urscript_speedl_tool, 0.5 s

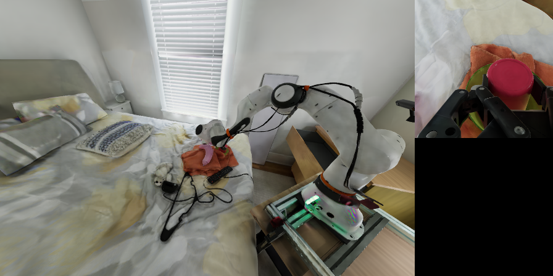R 152 626 803, 57 71 42, 53 7 -84, 57. Camera 693, 2 56 83, 100 -3 0

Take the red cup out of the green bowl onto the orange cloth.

speedl(in_tool([0.116, -0.002, -0.050, -0.01, -0.13, -0.01]), a=5)
rq_move(204)
